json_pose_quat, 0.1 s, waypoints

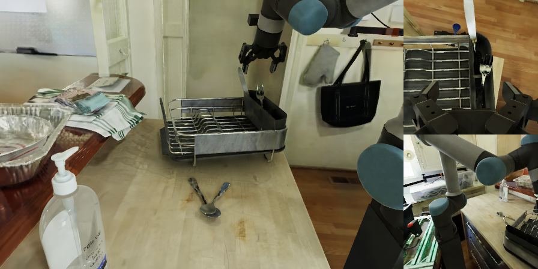R 333 -426 261, 5 -40 -92, -98 -20 4, 85. Camera 474 492 461, 4 -90 -44, -100 -6 4
{"arm": {"position": [0.333, -0.426, 0.261], "rotation": [0.143, 0.762, -0.615, 0.146], "gripper": 0.085}}

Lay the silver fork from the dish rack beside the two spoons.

{"arm": {"position": [0.306, -0.461, 0.247], "rotation": [0.159, 0.737, -0.639, 0.149]}}
